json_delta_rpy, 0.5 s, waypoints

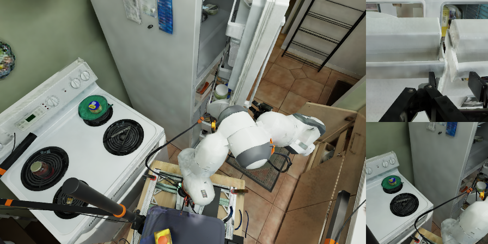R 439 -221 273, 58 82 2, 0 -3 100, 50. Camera -249 -5 1138, 50 12 -86, 24 -97 0

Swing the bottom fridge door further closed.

{"arm": {"position": {"x": -0.2, "y": 77.4, "z": -3.7}, "rotation": {"roll": -1.9, "pitch": -0.3, "yaw": 0.4}}}
